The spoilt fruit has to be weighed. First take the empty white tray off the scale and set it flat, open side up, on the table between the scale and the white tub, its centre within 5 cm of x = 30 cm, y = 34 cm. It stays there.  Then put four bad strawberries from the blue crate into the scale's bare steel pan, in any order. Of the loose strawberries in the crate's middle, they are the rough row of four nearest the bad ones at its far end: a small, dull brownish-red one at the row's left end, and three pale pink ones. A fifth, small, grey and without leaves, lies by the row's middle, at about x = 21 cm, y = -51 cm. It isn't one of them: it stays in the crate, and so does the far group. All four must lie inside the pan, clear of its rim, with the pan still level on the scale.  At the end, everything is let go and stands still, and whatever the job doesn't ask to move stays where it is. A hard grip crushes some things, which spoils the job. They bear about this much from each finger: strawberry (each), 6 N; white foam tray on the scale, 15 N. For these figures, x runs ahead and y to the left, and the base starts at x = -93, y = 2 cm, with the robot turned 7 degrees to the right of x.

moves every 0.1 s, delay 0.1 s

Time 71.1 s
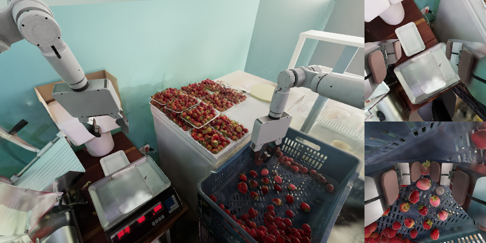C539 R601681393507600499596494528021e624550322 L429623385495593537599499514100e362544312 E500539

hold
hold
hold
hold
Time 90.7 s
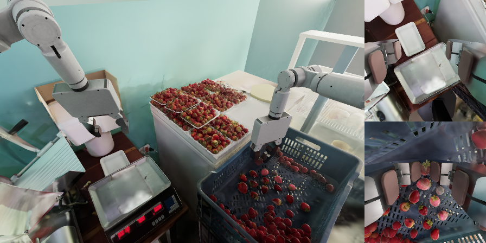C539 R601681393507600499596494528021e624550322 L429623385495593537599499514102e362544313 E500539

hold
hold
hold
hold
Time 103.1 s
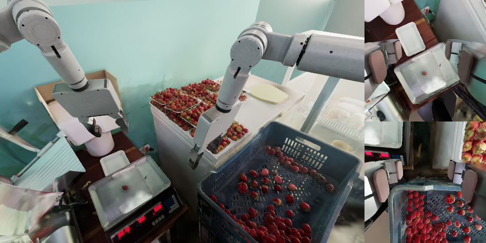C539 R531630361490598516578498562101e616520314 L430618385495593537599499514102e362538314 E500539

R548473475495507498500e529473479
R527484485497504499500e517484487
R511494495e506494495
R502498499
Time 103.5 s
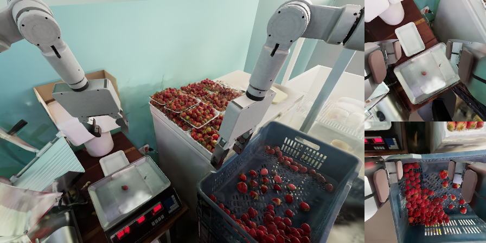C539 R544628355493599512582499557101e626517309 L429623385495593537599499514100e362544313 E500539

hold
hold
hold
hold
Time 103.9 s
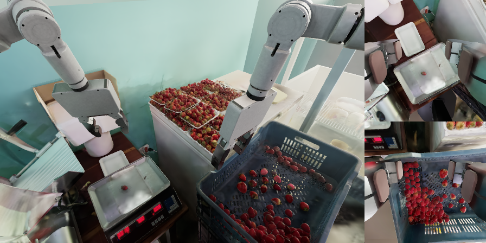C539 R544628355493599512582499557101e626516309 L429623385495593537599499514102e362544313 E500539

hold
hold
hold
hold
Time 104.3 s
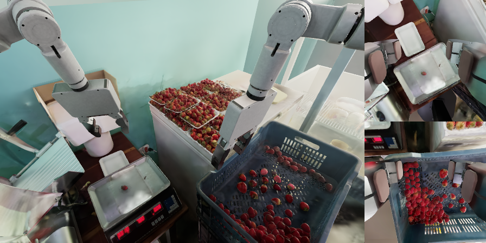C539 R544628355493599512582499557101e626517309 L429623385495593537599499514101e362544312 E500539

R512509507499503500500e505504501
R545532525496510499500e518514503
R589559541493518498500e533525504
R625579541492523496500e543532502
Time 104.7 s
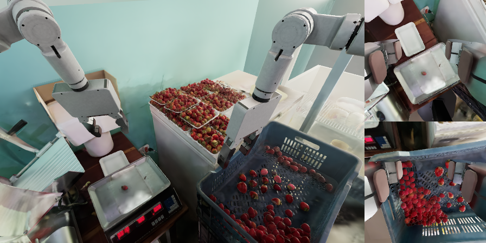C539 R562640364496600507589501546101e632521309 L428623385495593537599499515101e362544313 E500539

R584551521495515496500e527521501
R588550510495513495500e524520499
R607558508495515494500e529523497
R595548499495513494500e524519496
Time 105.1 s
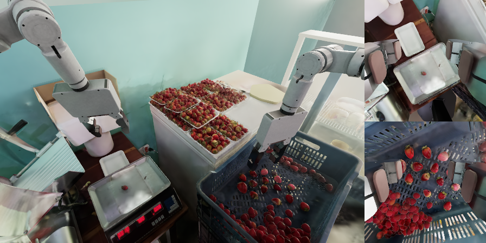C539 R607660372505600500597495523101e644524308 L429618385495593537599499514102e363538314 E500539

R538519497498505498500e510508498
R507504499
hold
hold
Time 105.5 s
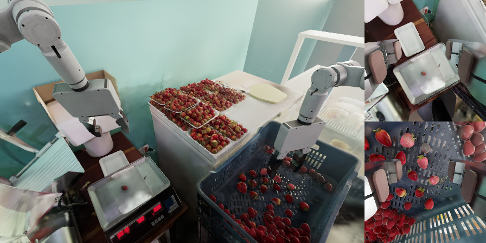C539 R616671371506600498598494519101e649533309 L429623385495593537599499514100e362544313 E500539

hold
hold
hold
hold
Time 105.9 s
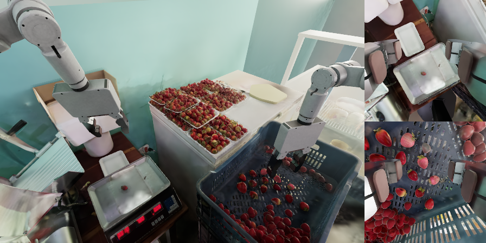C539 R616671371506600498598494519101e649533309 L429623385495593537599499514102e362544313 E500539

hold
hold
hold
hold
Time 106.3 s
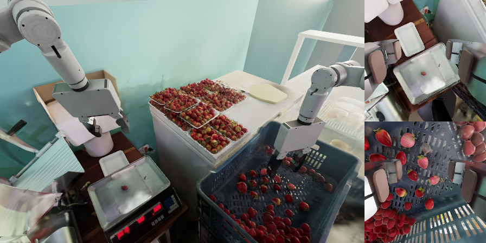C539 R616671371506600498598494519101e649533309 L429623385495593537599499514100e362544313 E500539

hold
hold
hold
hold
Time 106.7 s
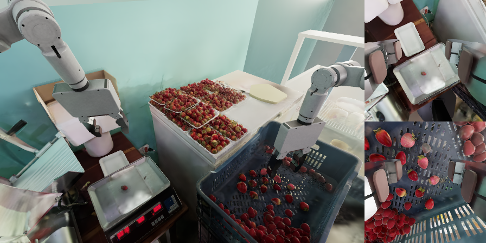C539 R616671371506600498598494519101e649533309 L429623385495593537599499514102e362544313 E500539

hold
hold
hold
hold
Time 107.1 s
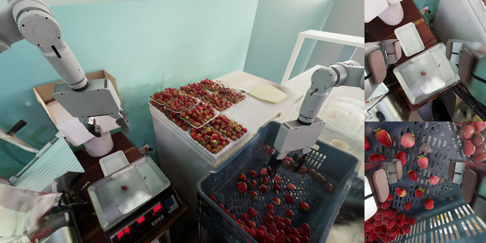C539 R616671371506600498598494519101e649533309 L429623385495593537599499514100e362544313 E500539

hold
hold
hold
hold
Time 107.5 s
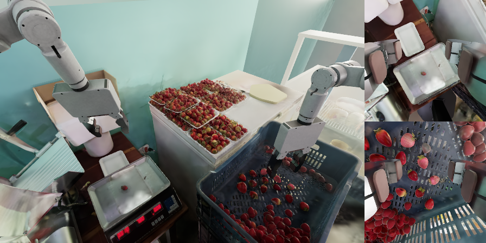C539 R616671371506600498598494519101e649533309 L429623385495593537599499514102e362544313 E500539

hold
hold
hold
hold
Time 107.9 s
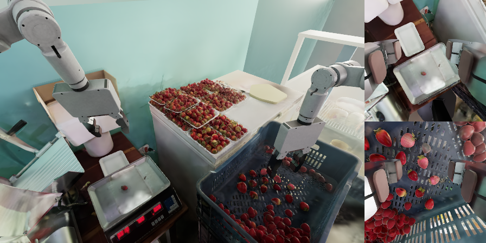C539 R616671371506600498598494519101e649533309 L429623385495593537599499514101e362544313 E500539

hold
hold
hold
hold
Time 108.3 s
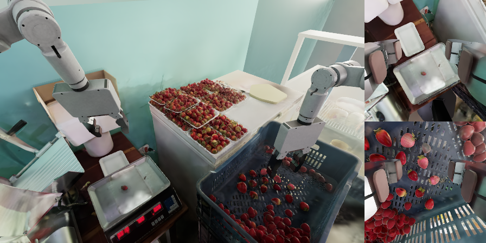C539 R616671371506600498598494519101e649533309 L429623385495593537599499514101e362544313 E500539

hold
hold
hold
hold
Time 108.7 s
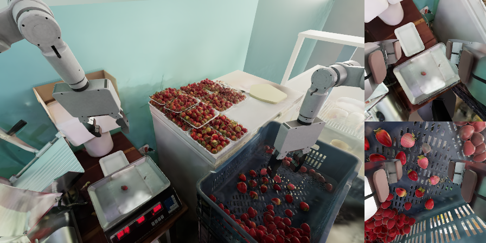C539 R616671371506600498598494519101e649533309 L429623385495593537599499514101e362544313 E500539

hold
hold
hold
hold
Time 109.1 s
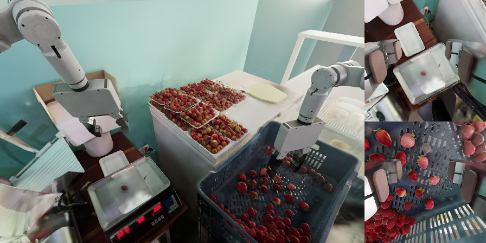C539 R616671371506600498598494519101e649533309 L429623385495593537599499514101e362544313 E500539

hold
hold
hold
hold
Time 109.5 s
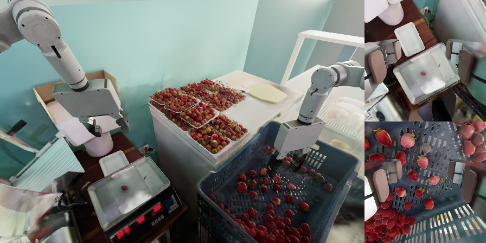C539 R616671371506600498598494519101e648533309 L429623385495593537599499514102e362544313 E500539

hold
R498505503500500499495
R495509506500500499495
R497512504500500500495
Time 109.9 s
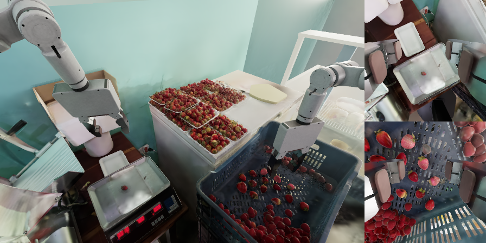C539 R615672373507600498598494519095e647534310 L429623385495593537599499514100e362544313 E500539

R500513501500500500495
R501513499499500500495
R500512499499500500495
R501509500500500500495
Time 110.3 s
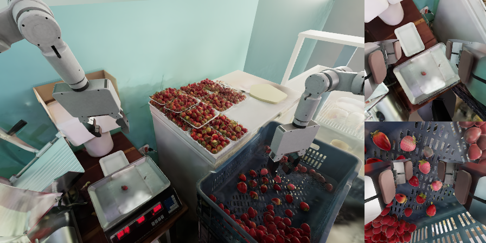C539 R614677373507600497598494519080e646537311 L429623385495593537599499514102e362544313 E500539

R501508500500500500495
R500508499500500500521
R500508499500500500495
R501505500500500500496
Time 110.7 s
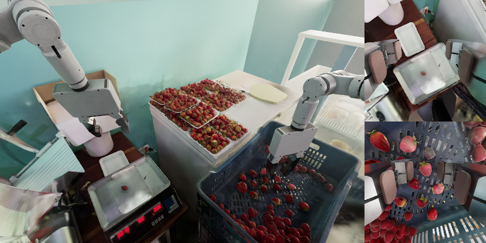C539 R614680373506600498598494519057e646538312 L429623385495593537599499514100e362544313 E500539

R501505500
R500506499
R500506499500500500505
R501506500
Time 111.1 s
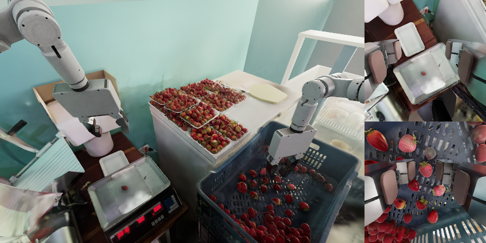C539 R614682373506600498598494519053e646540312 L429623385495593537599499514102e362544313 E500539

R500504500
R500504499
R500504500
R501504500
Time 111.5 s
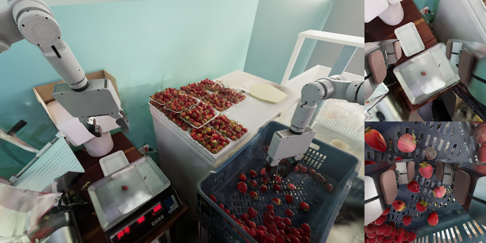C539 R614684373506600498598494519054e646540312 L429623385495593537599499514100e362544313 E500539

R501504499
R500503499
hold
R500502500
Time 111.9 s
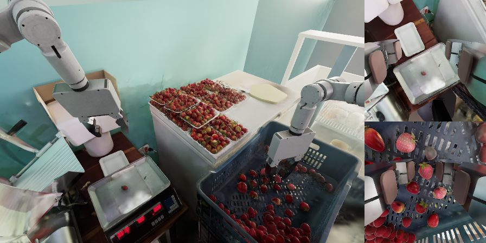C539 R614685373506600498598494519054e646541313 L429623385495593537599499514102e362544313 E500539

R500503500
R501503500
R501502500
R500502500
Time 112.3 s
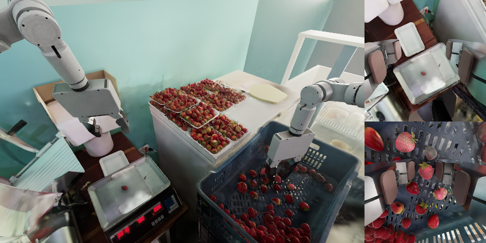C539 R614686373506600498598494519054e646542313 L429623385495593537599499514100e362544313 E500539

R500502500500500500495
R500503499500500500495
R500503500
R501502500
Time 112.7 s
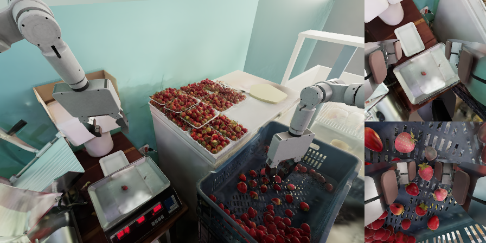C539 R614687373506600498598494519047e646542313 L429623385495593537599499514102e362544313 E500539

hold
R500501500500500500495
R500501500500500500495
R500501500500500500495
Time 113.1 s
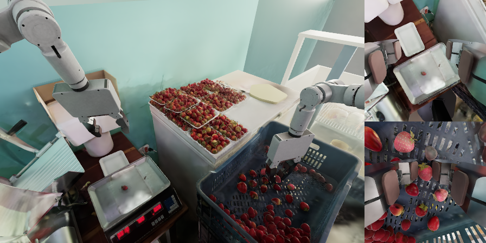C539 R614687373506600498598494519043e646542313 L429623385495593537599499514101e362544313 E500539

R500501500500500500495
R500501500500500500495
R500501500500500500495
R500500500500500500506
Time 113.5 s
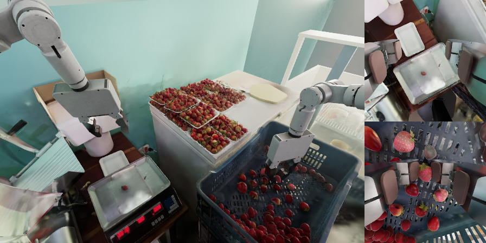C539 R614687373506600498598494519032e646542313 L429623385495593537599499514101e362544313 E500539

hold
R500500500500500500506
hold
hold
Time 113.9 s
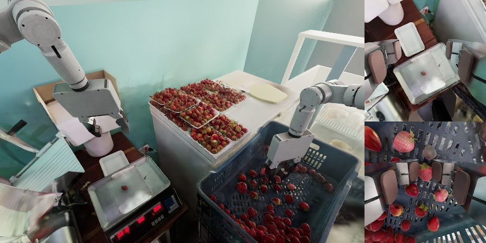C539 R614687373506600498598494519026e646542313 L429623385495593537599499514102e362544313 E500539

hold
hold
hold
hold
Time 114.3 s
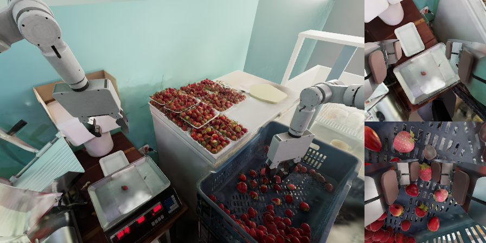C539 R614687373506600498598494519027e646542313 L429623385495593537599499514100e362544313 E500539

hold
hold
hold
hold
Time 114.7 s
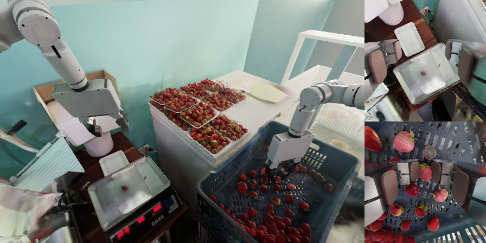C539 R614687373506600498598494519027e646542313 L429623385495593537599499514102e362544313 E500539

hold
hold
hold
hold
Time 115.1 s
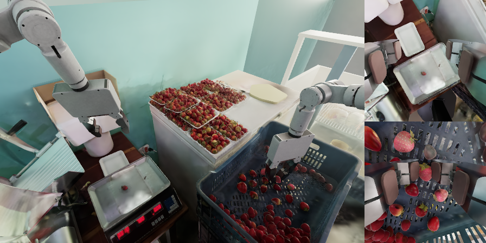C539 R614687373506600498598494519027e646542313 L429623385495593537599499514100e362544313 E500539

hold
hold
hold
hold
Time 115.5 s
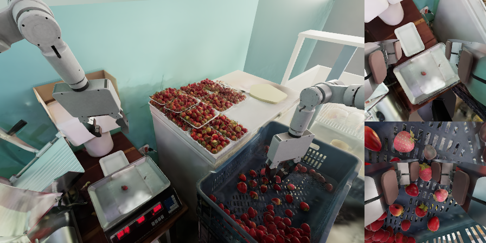C539 R614687373506600498598494519027e646542313 L429623385495593537599499514102e362544313 E500539

hold
hold
hold
hold
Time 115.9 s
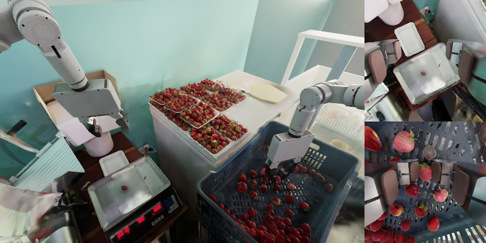C539 R614687373506600498598494519027e646542313 L429623385495593537599499514100e362544313 E500539

hold
hold
hold
hold
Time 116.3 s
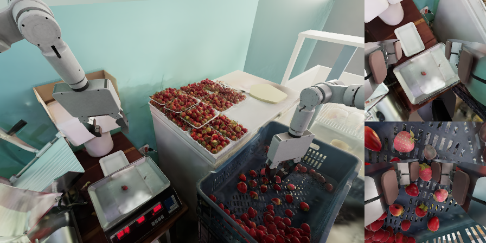C539 R614687373506600498598494519027e646542313 L429623385495593537599499514102e362544313 E500539

hold
hold
hold
hold
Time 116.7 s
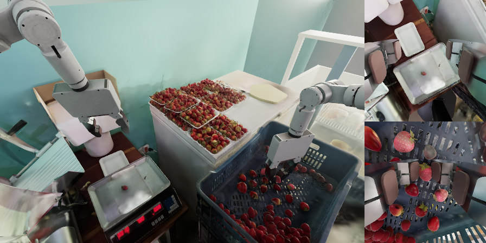C539 R614687373506600498598494519027e646542313 L429623385495593537599499514100e362544313 E500539

hold
hold
hold
hold
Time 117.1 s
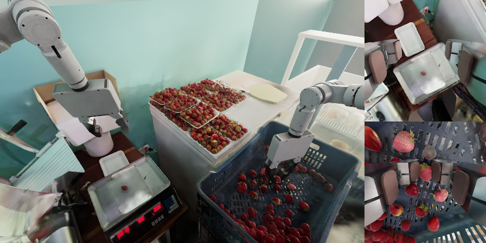C539 R614687373506600498598494519027e646542313 L429623385495593537599499514102e362544313 E500539

hold
hold
hold
hold
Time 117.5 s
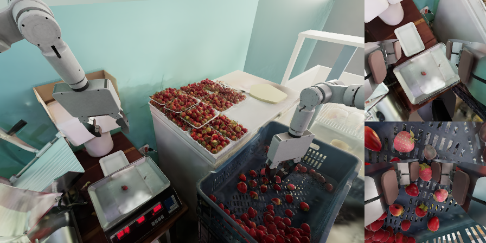C539 R614687373506600498598494519027e646542313 L429623385495593537599499514101e362544313 E500539

R500499500
hold
hold
hold
